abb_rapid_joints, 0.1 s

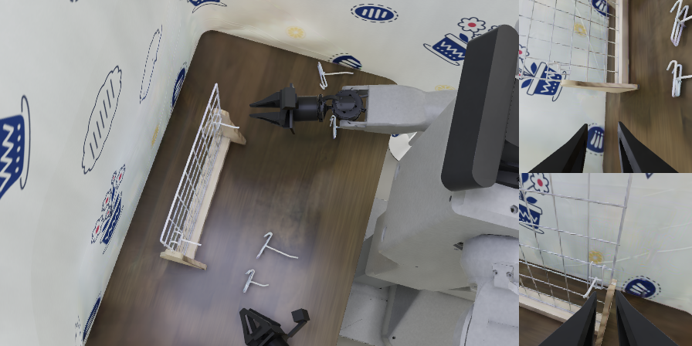R joints 31 -12 5 117 0 -3 4, 452 -169 257, 95 25 -15, 27 -96 11, 20. L joints -41 32 1 -108 -60 -24 -4, 341 268 161, 78 -54 -31, -39 -2 -92, 30. Camera 311 264 1431, 7 -24 -97, -96 -28 0
T_ROB_R: MoveAbsJ [30.5,-11.9,5.4,116.6,-0.2,-3.4,4.3], vmax, fine, tool0;
T_ROB_R: g_MoveTo 19.9;
T_ROB_L: MoveAbsJ [-41.2,32.4,0.8,-107.6,-59.9,-24.4,-4.1], vmax, fine, tool0;
T_ROB_L: g_MoveTo 30.5;

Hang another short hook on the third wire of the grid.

T_ROB_R: MoveAbsJ [31.8,-8.4,2.1,121.4,-4.6,-14.9,2.1], vmax, fine, tool0;
T_ROB_L: MoveAbsJ [-40.8,35.0,-1.8,-109.0,-70.9,-20.2,-1.7], vmax, fine, tool0;
T_ROB_L: g_MoveTo 30.3;
